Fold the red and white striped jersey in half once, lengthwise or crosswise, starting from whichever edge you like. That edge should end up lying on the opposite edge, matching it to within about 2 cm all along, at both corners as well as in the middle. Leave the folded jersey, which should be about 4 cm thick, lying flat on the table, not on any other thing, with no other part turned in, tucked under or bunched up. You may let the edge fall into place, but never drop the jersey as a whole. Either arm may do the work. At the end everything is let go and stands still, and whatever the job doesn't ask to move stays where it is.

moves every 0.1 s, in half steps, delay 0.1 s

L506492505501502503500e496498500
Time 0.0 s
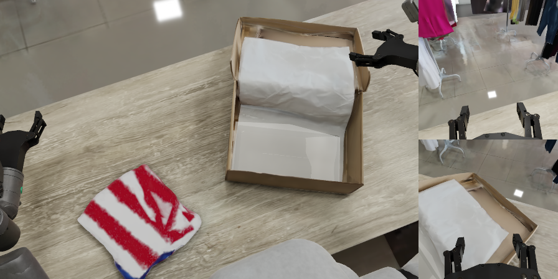C572 R586705374444559558573502568073e628709269 L399709336491528595599498510073e439725209

L523470516504510513500e481490502
L549440532510522528500e464478504
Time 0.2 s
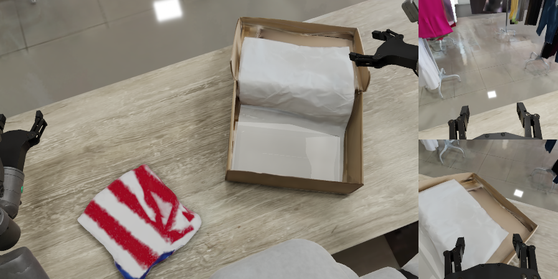C572 R586705374444559558573502568073e628709269 L401708336492528596600500509073e438724209

L578422540513536540500e448464505
L605422541512544551500e435452505
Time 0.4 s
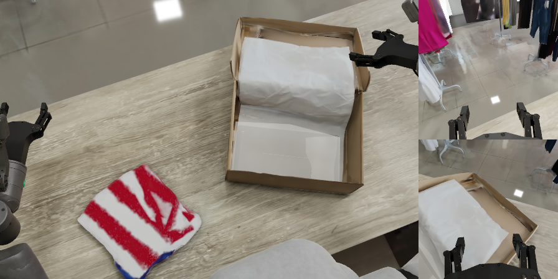C572 R586705374444559558573502568073e628709269 L407701340498523597599512499073e434721209

L626434531510552559500e428438501
L642462513506560566500e423426496
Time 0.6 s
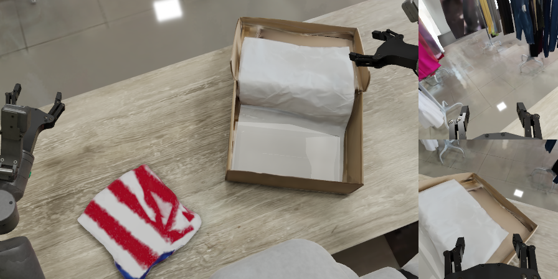C572 R586705374444559558573502568073e628709269 L418693344511519598594531484073e427716210

L639500488500562570500e425416488
L624542460493564571500e430406482
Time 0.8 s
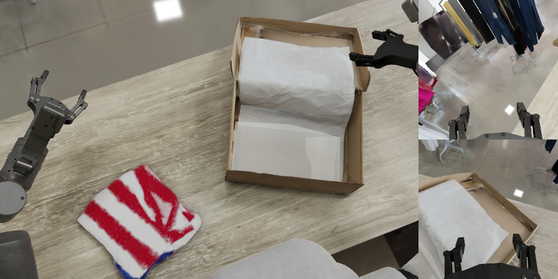C572 R586705374444559558573502568073e628709269 L433690344528521594577553465073e419708209

L596580432486562571500e438400472
L558610406478560569500e449398464
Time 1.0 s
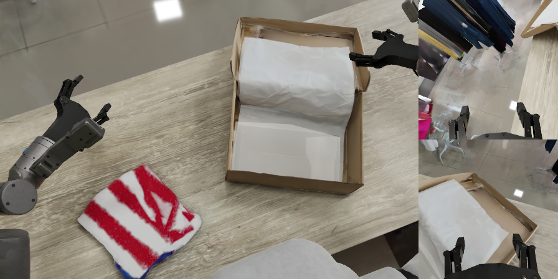C572 R586705374444559558573502568073e628709269 L446695339542533585551569448073e412699207

L520626382469556565500e460400459
L480628368465548559500e472404454
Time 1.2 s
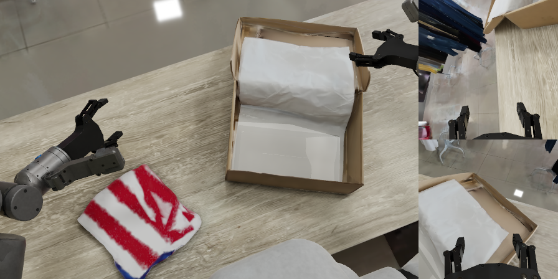C572 R586705374444559558573502568073e628709269 L451707329549551571520572434073e407688203

L455618360465542550500e482410448
L439602356465534542500e494422447
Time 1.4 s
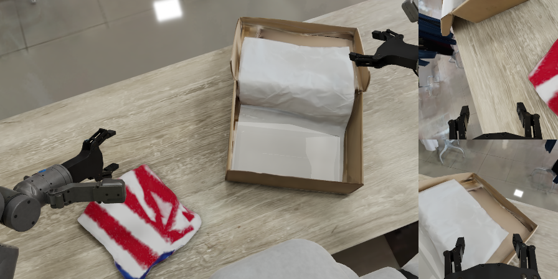C572 R586705374444559558573502568073e628709269 L449720315548569555493565424073e405679198

L433582364468526535500e501434451
L439560383473520526500e504448457
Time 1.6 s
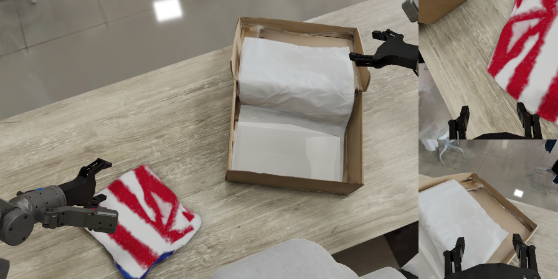C572 R586705374444559558573502568073e628709269 L443730300542581540475553419073e404671193

L452542410477514518500e505464469
L471522447488508510500e503480481
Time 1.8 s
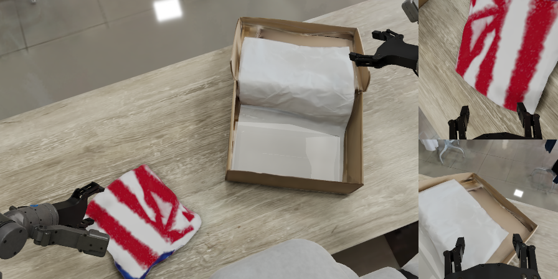C572 R586705374444559558573502568073e628709269 L437736289538588530465543417073e404666189

L487508477495504504500e503492490
L497502494
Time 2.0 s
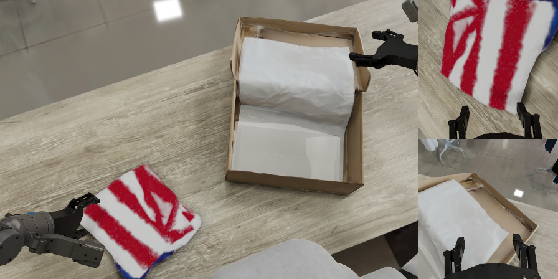C572 R586705374444559558573502568073e628709269 L435738285536590526462539416073e405665188

hold
hold
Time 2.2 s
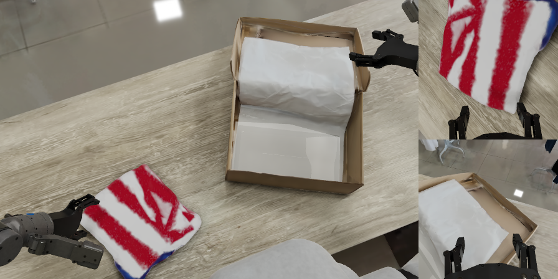C572 R586705374444559558573502568073e628709269 L435738284536590526462539416073e405665187

hold
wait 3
L505512478504508502478
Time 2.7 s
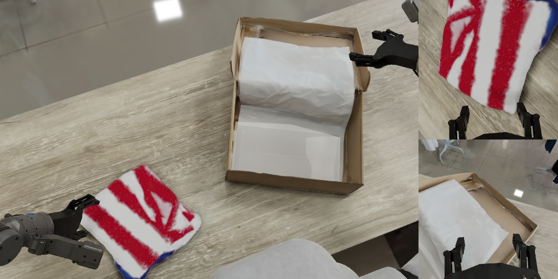C572 R586705374444559558573502568073e628709269 L435738284536590525462539416073e405664187

L510522455508518502478
L515532445506520501487
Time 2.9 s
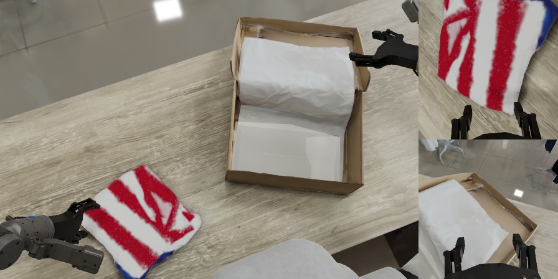C572 R586705374444559558573502568073e628709269 L435739282536590526457541419059e405663185

L517536446506520501500
L519542454506520501500
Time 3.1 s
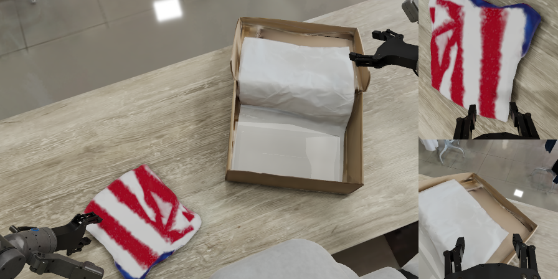C572 R586705374444559558573502568073e628709269 L436742276537589526450542424051e407659182

L518548457506520501500
L516542472504512497491
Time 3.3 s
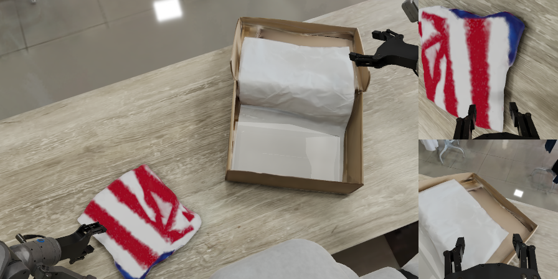C572 R586705374444559558573502568073e628709269 L438747272538589525444544430051e407657181

L513536484499502497491
L508524497501498498488
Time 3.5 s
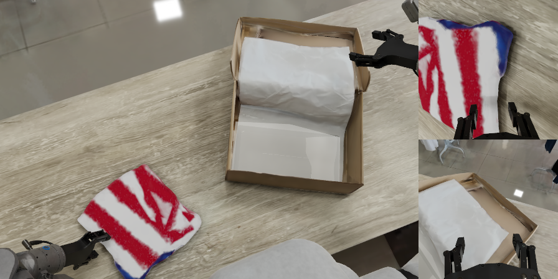C572 R586705374444559558573502568073e628709269 L439751270539589525442544432046e407657180

L506516501501498498493
L504508502500500500460
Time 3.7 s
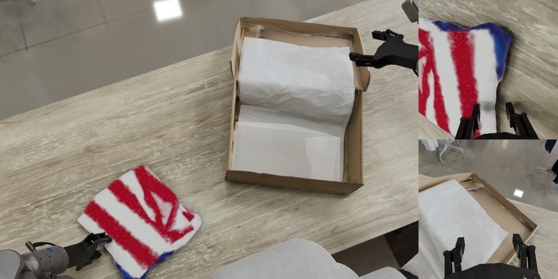C572 R586705374444559558573502568073e628709269 L439753269539589525442545432039e407657181

L504502502501500498463
L502500501501500498477
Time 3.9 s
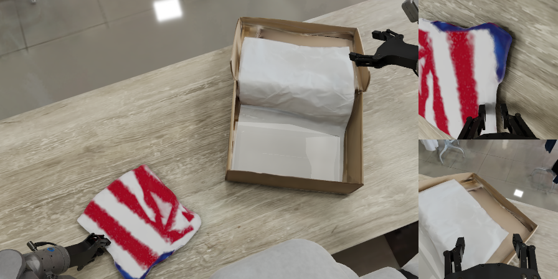C572 R586705374444559558573502568073e628709269 L440754269539589525442545432017e407658181

L500500500500498500490
L500500500500498500490
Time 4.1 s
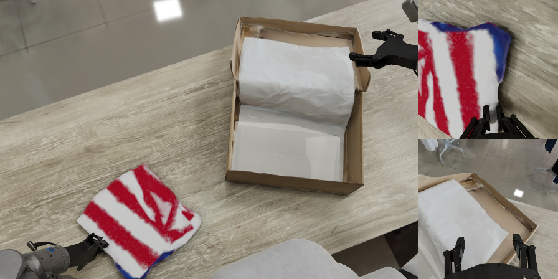C572 R586705374444559558573502568073e628709269 L440754269539589525442545432011e407658181

L500500500500500500491
L502482501
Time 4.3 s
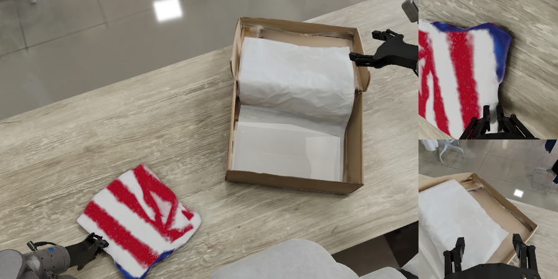C572 R586705374444559558573502568073e628709269 L440754270539589525442545432011e407658181

L502464501
L505446507
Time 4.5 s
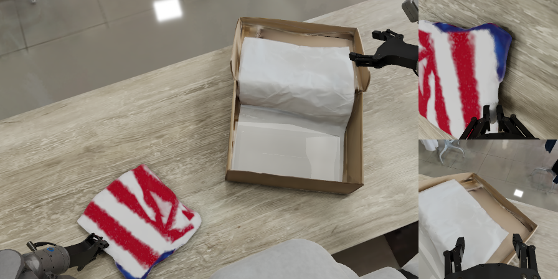C572 R586705374444559558573502568073e628709269 L440752269540588525443545431011e407657181

L509436514
L505460512
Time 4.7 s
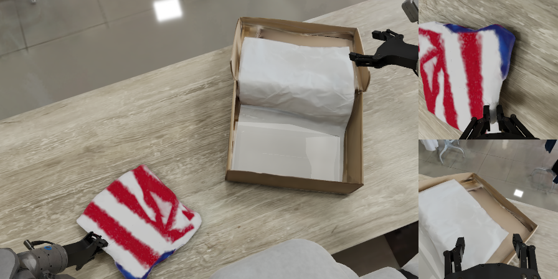C572 R586705374444559558573502568073e628709269 L441746270540588524443545431010e408655180

L499486506
hold
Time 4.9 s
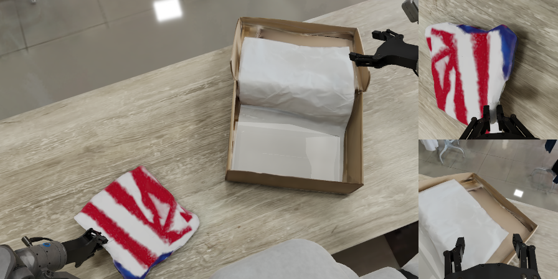C572 R586705374444559558573502568073e628709269 L442743271540588525443545432010e408655179

hold
hold
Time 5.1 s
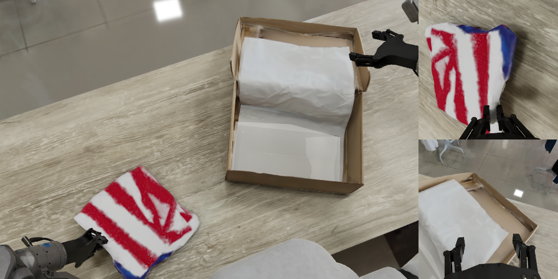C572 R586705374444559558573502568073e628709269 L442743271540588525443545432010e408655179

L510474512493500510491
L523448521486500518491
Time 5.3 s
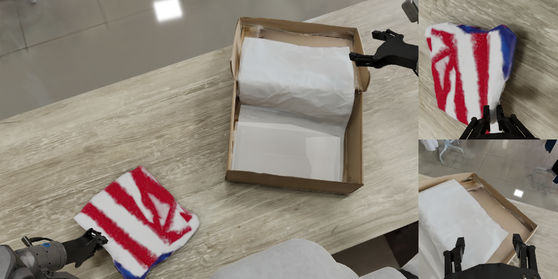C572 R586705374444559558573502568073e628709269 L442743270538590523442542430010e408656180

L545434544485502519491
L554438553484502523491
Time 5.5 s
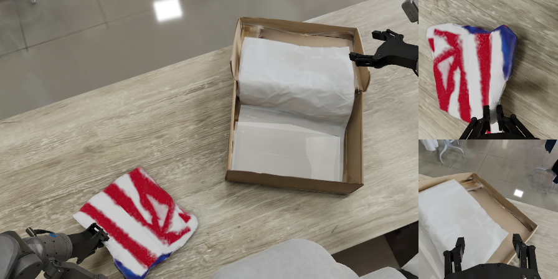C572 R586705374444559558573502568073e628709269 L444738272531594517440533427010e406660184

L563452557487504520491
L559464555487504520491
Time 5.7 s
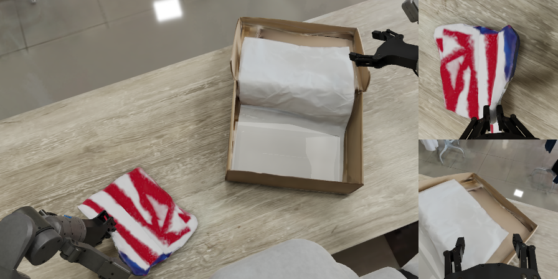C572 R586705374444559558573502568073e628709269 L449733277525596511438525426010e404667194

L545470548484502523491e496402642
L543480552481502528491e516388661
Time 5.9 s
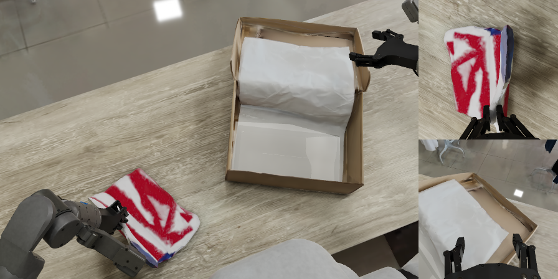C572 R586705374444559558573502568073e628709269 L456731281523597507437520425010e402663206

L540490554481500533491e538392666
L533498546487502525491
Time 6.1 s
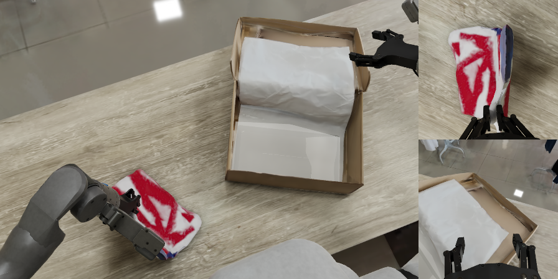C572 R586705374444559558573502568073e628709269 L461729286513599499435508424010e404654221

L539510543488502519491
L546520542484500519491
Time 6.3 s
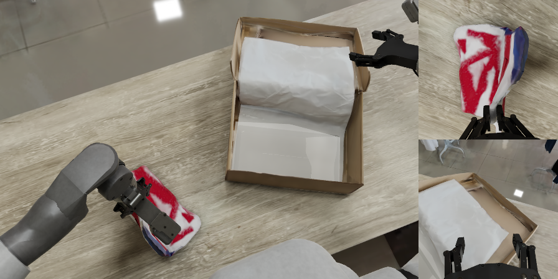C572 R586705374444559558573502568073e628709269 L464729290505600495435500424010e409647235

L539518534487502516491e570456595
L533524533489500517491e572468582
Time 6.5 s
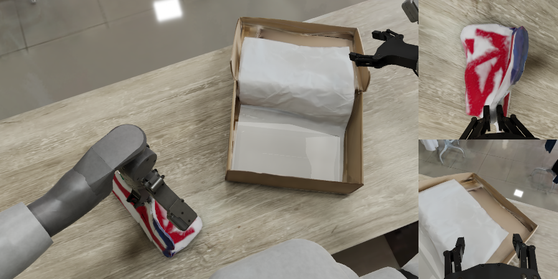C572 R586705374444559558573502568073e628709269 L469731294499599489435491425010e416643246

L531528536489500517491
L528526528492500512491
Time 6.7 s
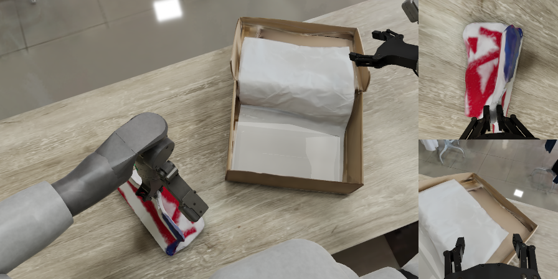C572 R586705374444559558573502568073e628709269 L472734297493599485435484425010e423640254

L519526516491500509491
L514526512491500509491e557482538
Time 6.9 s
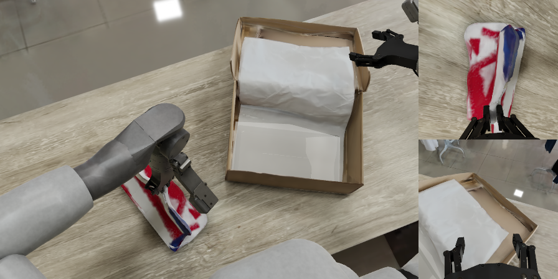C572 R586705374444559558573502568073e628709269 L475736300490598482436480426010e429640260

L512524511494500508491e557480534
L506518514498500508491
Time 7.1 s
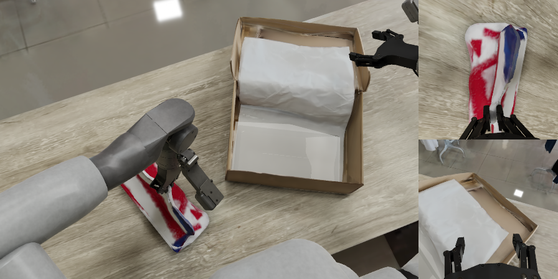C572 R586705374444559558573502568073e628709269 L477739301487597478437475427010e434639263

L506516510
L506516505496500503491
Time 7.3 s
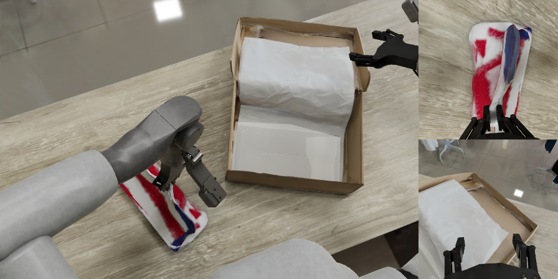C572 R586705374444559558573502568073e628709269 L477740302485596478437473427010e438638266

L505516503e540480514
L504516502496500503491e543474513
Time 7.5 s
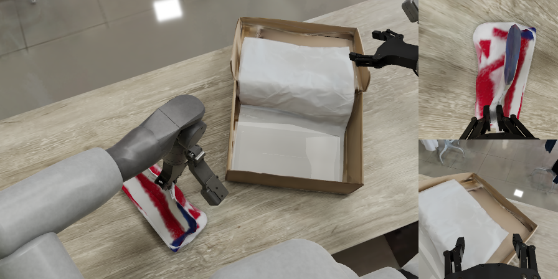C572 R586705374444559558573502568073e628709269 L479742302485596477437472427010e440638267

L495510509
L501512507
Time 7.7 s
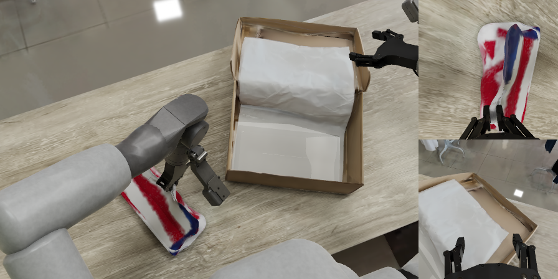C572 R586705374444559558573502568073e628709269 L478743302483596476438471428010e444636268

L503508504
L502506501
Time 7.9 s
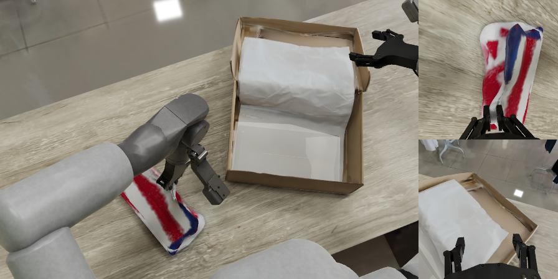C572 R586705374444559558573502568073e628709269 L478744303483596476438470428010e445636269

L502504501
L502502501
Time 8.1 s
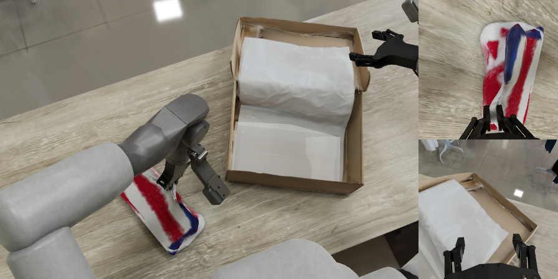C572 R586705374444559558573502568073e628709269 L478744303483596476438471428010e445636269

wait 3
L505500503500500500514
L510500507500500500511
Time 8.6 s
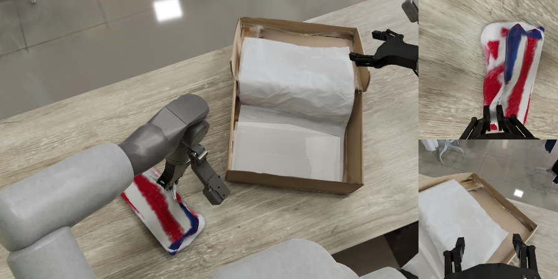C572 R586705374444559558573502568073e628709269 L479744303483596476438471428011e445637269

L516492513504500497508
L521484515505500494500
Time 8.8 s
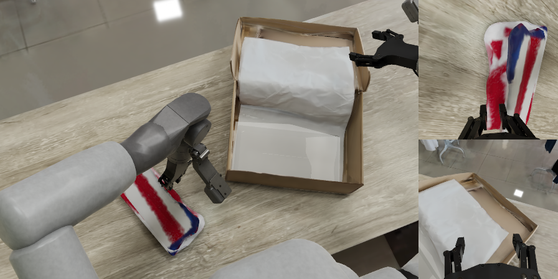C572 R586705374444559558573502568073e628709269 L480744304483596477438471427020e446637269

L522462518511500488516e492466480
L518442518516500481516e476450463
